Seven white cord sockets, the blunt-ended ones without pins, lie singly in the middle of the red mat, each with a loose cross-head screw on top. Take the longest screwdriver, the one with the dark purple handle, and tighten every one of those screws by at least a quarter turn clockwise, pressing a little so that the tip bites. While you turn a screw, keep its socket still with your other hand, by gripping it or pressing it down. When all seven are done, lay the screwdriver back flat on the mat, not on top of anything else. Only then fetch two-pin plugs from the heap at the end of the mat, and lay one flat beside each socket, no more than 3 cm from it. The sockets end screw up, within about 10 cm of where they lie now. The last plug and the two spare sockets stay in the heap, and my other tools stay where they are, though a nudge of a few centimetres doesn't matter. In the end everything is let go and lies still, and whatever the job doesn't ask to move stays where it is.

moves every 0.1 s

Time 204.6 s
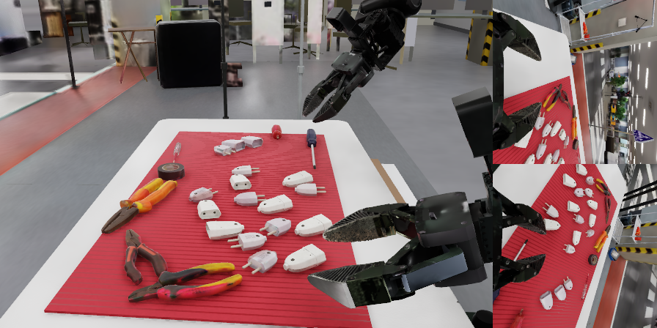C522 R535572495434571475464500593044e625483569 L514571354412537530532500595086e620484309

hold
hold
hold
hold
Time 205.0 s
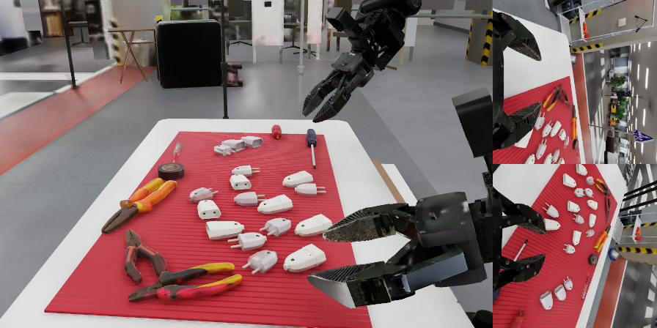C522 R535572495434571475464500593044e625483569 L514571354412537530532500595086e620484309

done
